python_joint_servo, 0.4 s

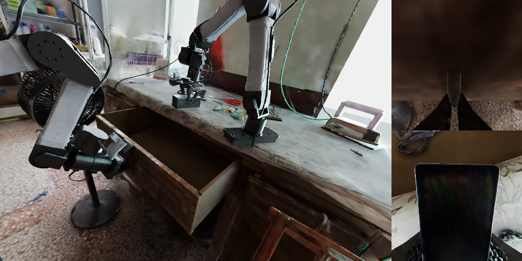R joints 24 104 68 -52 -10 -78, 281 -242 295, -5 15 -99, 98 20 -2, 49. L joints -78 162 45 82 -16 -10, 125 13 76, 42 -71 -56, -86 -51 0, 9. Camera -391 -21 498, 82 -35 -44, -32 -94 15
right.servo_j([0.425, 1.822, 1.181, -0.911, -0.167, -1.354])
right.gripper.move(0.049)
left.servo_j([-1.368, 2.832, 0.782, 1.433, -0.280, -0.177])
left.gripper.move(0.009)

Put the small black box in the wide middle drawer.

right.servo_j([0.425, 1.774, 1.200, -0.969, -0.167, -1.355])
right.gripper.move(0.007)
left.gripper.move(0.000)
